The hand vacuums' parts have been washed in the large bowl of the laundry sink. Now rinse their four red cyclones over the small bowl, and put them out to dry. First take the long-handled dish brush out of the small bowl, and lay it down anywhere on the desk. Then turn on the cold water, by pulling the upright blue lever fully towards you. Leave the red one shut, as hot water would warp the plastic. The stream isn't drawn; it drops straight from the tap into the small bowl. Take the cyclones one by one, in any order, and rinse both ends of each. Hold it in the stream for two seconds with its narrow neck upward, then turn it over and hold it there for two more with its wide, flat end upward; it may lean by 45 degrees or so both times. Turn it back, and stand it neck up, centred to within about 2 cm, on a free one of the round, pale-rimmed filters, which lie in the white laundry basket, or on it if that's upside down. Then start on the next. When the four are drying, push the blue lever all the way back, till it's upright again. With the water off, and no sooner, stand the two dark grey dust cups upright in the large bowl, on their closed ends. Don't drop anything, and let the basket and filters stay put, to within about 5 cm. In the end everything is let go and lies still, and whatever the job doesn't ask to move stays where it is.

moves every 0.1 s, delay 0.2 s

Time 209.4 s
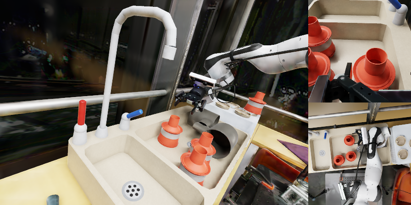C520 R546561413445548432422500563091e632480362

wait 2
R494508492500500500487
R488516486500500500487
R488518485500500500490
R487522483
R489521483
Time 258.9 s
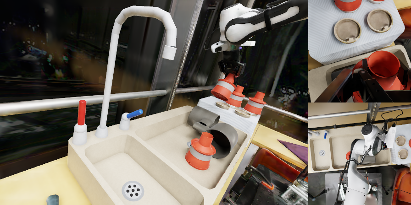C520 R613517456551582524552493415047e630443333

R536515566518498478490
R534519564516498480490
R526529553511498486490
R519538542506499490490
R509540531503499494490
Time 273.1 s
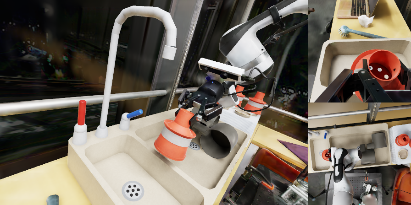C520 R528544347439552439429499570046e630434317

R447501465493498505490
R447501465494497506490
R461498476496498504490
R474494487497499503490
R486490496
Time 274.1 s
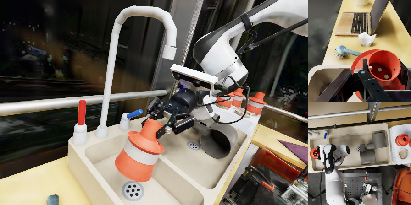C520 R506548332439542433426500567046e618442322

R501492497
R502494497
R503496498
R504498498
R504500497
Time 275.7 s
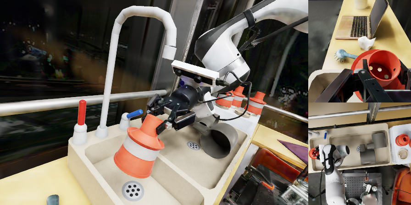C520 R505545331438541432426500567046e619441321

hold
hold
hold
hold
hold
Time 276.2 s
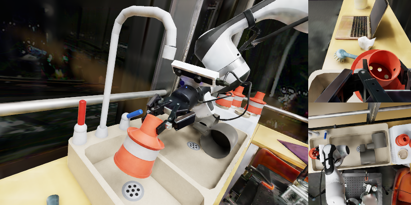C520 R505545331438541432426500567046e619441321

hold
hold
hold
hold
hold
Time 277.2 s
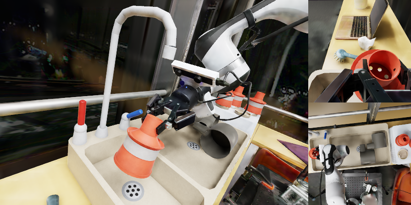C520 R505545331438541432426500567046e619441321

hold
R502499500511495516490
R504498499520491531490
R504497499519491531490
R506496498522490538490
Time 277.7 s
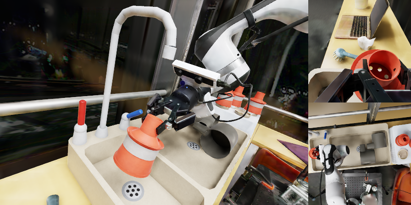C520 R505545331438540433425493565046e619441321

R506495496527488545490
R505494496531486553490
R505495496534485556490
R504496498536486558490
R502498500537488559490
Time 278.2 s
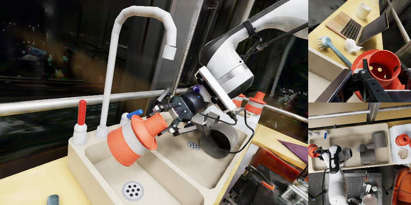C520 R509543331431526432437431537046e621441324

R499499501537491560490
R498499502537493560490
R496499505538496560490
R494499507538498560490
R492498510537501561490
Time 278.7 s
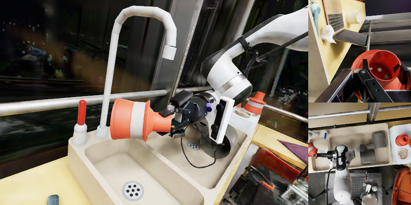C520 R512542330429510430492401493046e621444329

R490497512537503561490
R489498513536505562490
R489499514536506562490
R489499514535507562490
R489500514535507562490
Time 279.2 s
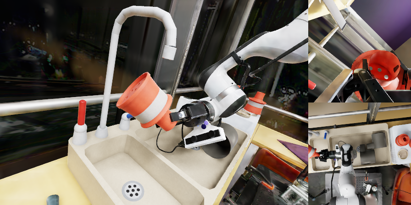C520 R513540332430492429557434451046e620451337

R490502511525505545490
R491504508515503528490
R492504504508501515490
R493502502505500509490
R494501500503500507490
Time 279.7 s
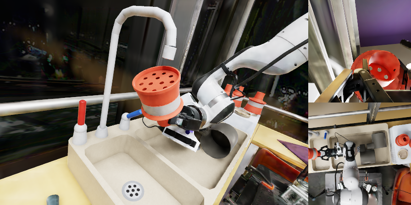C520 R512539336434477429574491434046e618460344

R495502501502500505490
R498503501
R500503501
hold
hold
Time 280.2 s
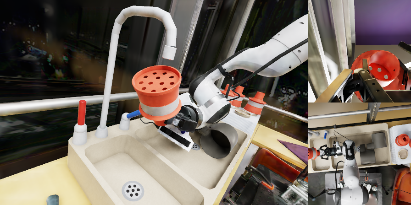C520 R510539336436476427575499434046e617462346

hold
hold
hold
hold
hold
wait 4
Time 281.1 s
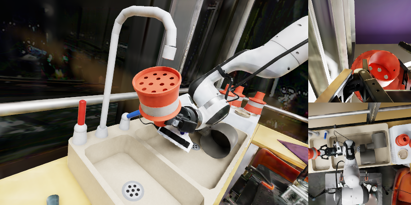C520 R510540336436475428575499434046e617463346

hold
hold
hold
hold
hold
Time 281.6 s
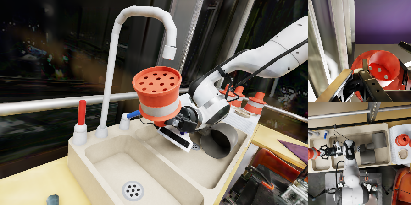C520 R510539336436475428575499434046e617463346

hold
hold
hold
hold
hold
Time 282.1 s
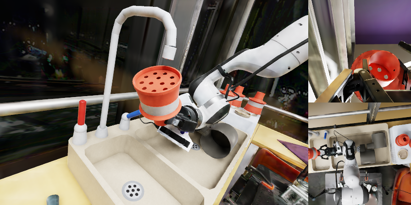C520 R510539337436475428575500434046e617463346

hold
hold
hold
hold
hold
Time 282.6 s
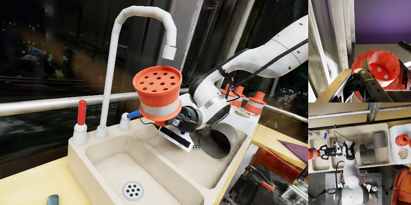C520 R511539336436475427575499434046e617463346

hold
hold
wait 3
R519499518506499490490
R540497536512497480490
R558492552518495473490
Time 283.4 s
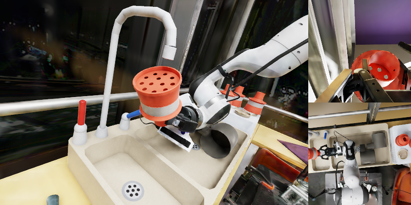C520 R511540337435477427575498434046e619460345

R568485560521495469490
R571483560522496468490
R570486556522496468490
R568490553521496469490
R566493552521496470490
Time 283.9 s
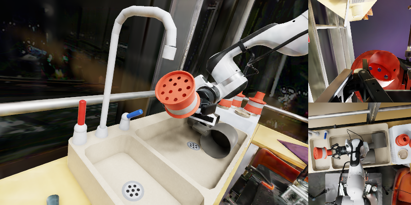C520 R535537359440521423576485437046e628447338

R565495555521496471490
R564495558521496472490
R563494560521497472490
R563494562522497473490
R563493562522497473490
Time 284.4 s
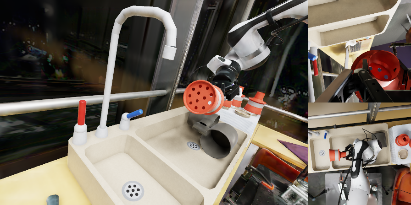C520 R560534377458558431572475435046e636438330

R562492562522497474490
R561492561522498475490
R561492561523498475490
R561493561523498475490
R560492560523498476490
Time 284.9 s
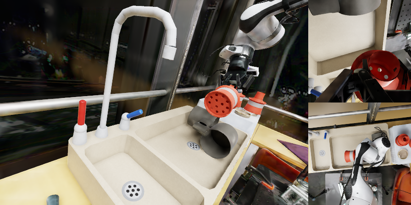C520 R587529399485586452564471429046e639435326

R558493559522499476490
R557493559522500477490
R556494558522500477490
R556494558522500477490
R554495556522501478490
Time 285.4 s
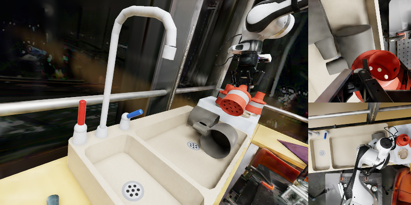C520 R615525422517597483555476420046e641433323

R553497554522501478490
R552499553522502479490
R552500552522502479490
R550501553521502479490
R550502554521502479490
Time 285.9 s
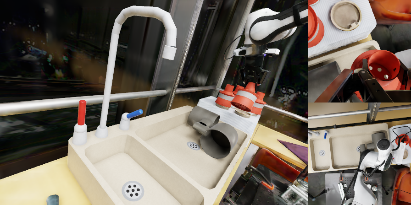C520 R637520442544589510546487412046e641433324

R546508555519502480490
R542513555518502481490
R530526548512500486490
R519535542507499491490
R508536533503499494490
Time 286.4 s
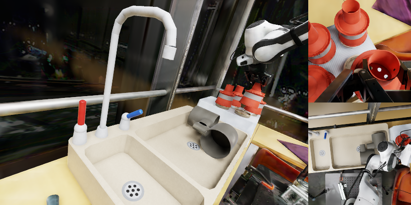C520 R657520458563573527540499409046e640436328

R503532528501499496490
R500527524501499496490
R500524521501498497490
R500517518501498497490
R500512516500498497490
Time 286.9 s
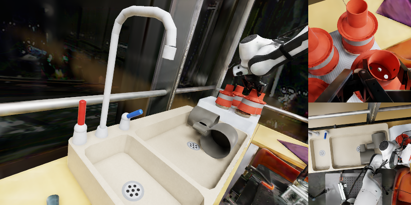C520 R659530462565571528540500408046e638440334

R500508515500498497490
R500507515500498497490
R500507514500498497490
R500507514500498497490
R500507512
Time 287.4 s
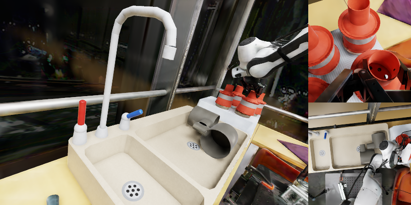C520 R659532463565571529540501408046e637441335

R499506509
R499504506
R498501502
hold
R499500498
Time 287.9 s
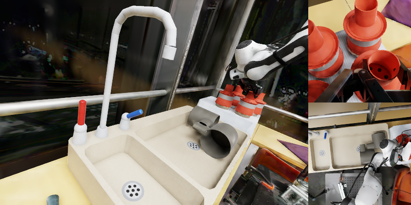C520 R659533467566569530541500409046e636444338

R499500497
R500500497
R500500497
R500500497
R500500497
R500500497
R500500497
R500500497499500500520
R500500497499500500520
R500500497499500500520
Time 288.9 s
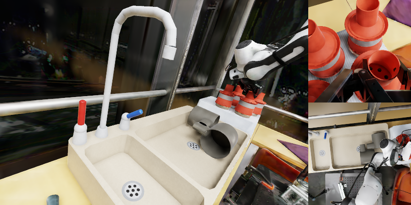C520 R659533467566569530542500409046e636444338

R500500497499500500512
R501499497
R501499497
R501499498
R501500498
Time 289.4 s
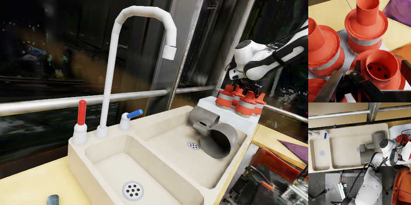C520 R659534467566569530542499409066e636444338

hold
R500501498
hold
hold
hold
hold
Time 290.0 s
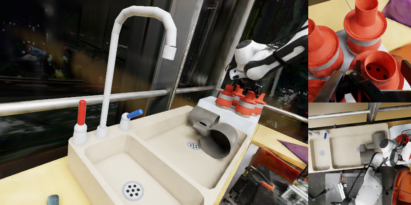C520 R659533466566569530542499409066e636443337

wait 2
R489479496501501501500
R479458492
R460454485504508510500
R443458481507515518500
R433478480510523526500
R429496481512529531500
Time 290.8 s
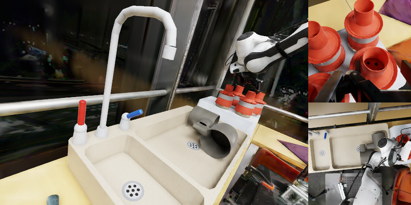C520 R650523462561574528537505407066e637440334

R429511481512533533500
R431517481511536532500
R433518478508538530500
R433518475506539528500
R435519471502540526460
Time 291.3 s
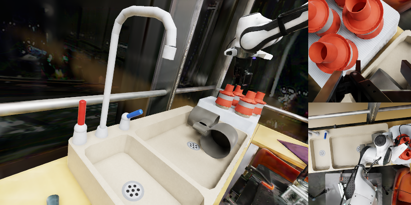C520 R624524453537591520498522402066e637437329

R438520466498541524460
R441521461493542522460
R444521457490542520460
R446521454486542518460
R448521452483542517468
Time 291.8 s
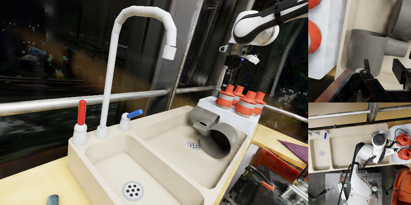C520 R595532439507600504442507419033e635437328

R449522450481542516478
R450522450479541515488
R451523450478540514500
R451523450477540513500
R451523452476539512500
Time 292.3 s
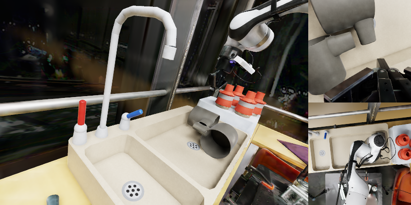C520 R575539421481597484415476453000e634437327

R450524454475538511500
R450525456474537510500
R449526457473535509500
R449528459471534507500
R448530462470532507500
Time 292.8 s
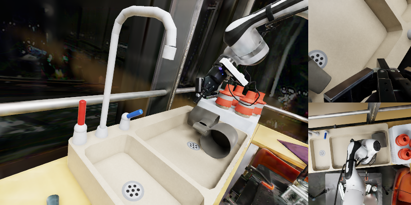C520 R550546399450580468414450510000e632438327

R446533465468530506500
R445536467467528505500
R445537468465527505500
R444538469464526505500
R446537472468523504500
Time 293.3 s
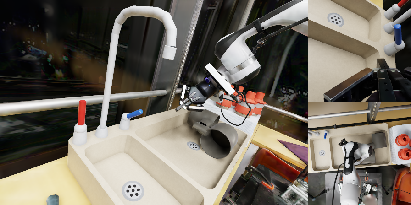C520 R528553382427557461433453557000e627441329

R448536476471520503500
R454533482479515500500
R458531488485511499500
R460529494491507497500
R460528497494505497500
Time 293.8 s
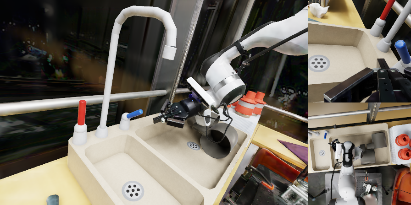C520 R509562368415538463451470582000e620449334

R470524502495503497500
R481520507496503497500
R490518511497503496500
R495515513497503496500
R496514512497503496500
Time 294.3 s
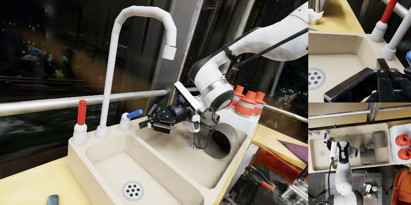C520 R500565364415536463452472583000e615453336

R497514510497503496500
R497514508498502497500
R498511505
R499507503
R500503501
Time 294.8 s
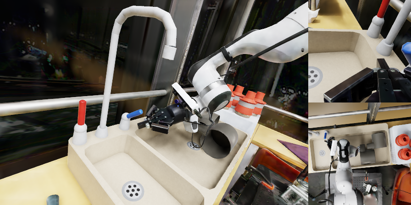C520 R499568367414538465454475585000e615455337

hold
R501498498
R501498498
R502498498
R503498499
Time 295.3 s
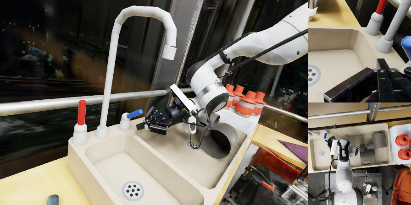C520 R499569368414538465454476585000e614456338

R503498499
R502498499
R502497499
R502497499
R498491502
R494485505
R491480508498500498500
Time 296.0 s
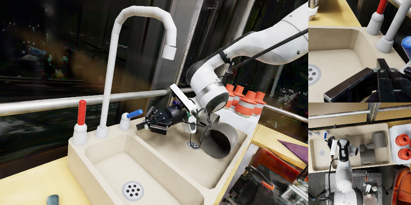C520 R499569368415538464454475585000e614456337

R488477510496500497500
R487477511495500494500
R487478511493500493500
R484478513492501492500
R479474517492501493500
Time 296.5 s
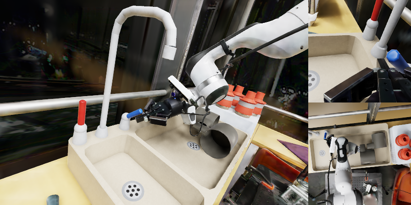C520 R497563370417541462452481586000e614454336

R475473520492501494500
R474474521492501494500
R476479519493501496500
R478484517494501498500
R479490516494501499500
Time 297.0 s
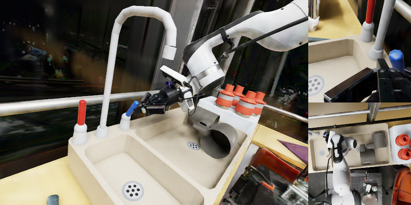C520 R493557373423549459450495587000e613454335

R481494515494500500500
R481496515495500500500
R481497515495500500500
R483498513496500500500
R485499511497500501500
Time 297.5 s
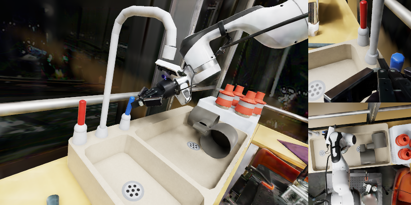C520 R490553376425550457451503587000e611456335

R487500509498500502500
R489500508498500503500
R489500508498500503500
R490500507498500503500
R490500507
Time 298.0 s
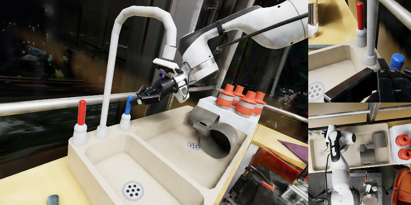C520 R488553377426551456451505587000e610457336

R492500506
R493500507
R494499508
R495498509
R495498509501503501500
